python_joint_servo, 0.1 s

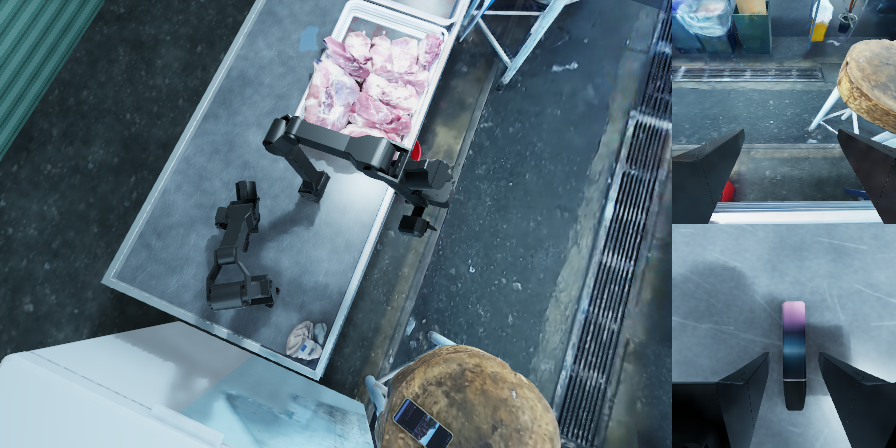R joints 120 86 37 -34 -24 -71, -177 -14 15, -40 -10 -91, -21 98 -2, 45. L joints -1 72 81 -49 0 0, 355 183 310, 75 0 -66, -1 -100 0, 86. Camera 197 -86 1082, -8 18 -98, 92 39 0
right.servo_j([2.091, 1.502, 0.650, -0.594, -0.413, -1.235])
right.gripper.move(0.045)
left.servo_j([-0.016, 1.262, 1.407, -0.861, -0.004, 0.000])
left.gripper.move(0.086)

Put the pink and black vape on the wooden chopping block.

right.gripper.move(0.001)
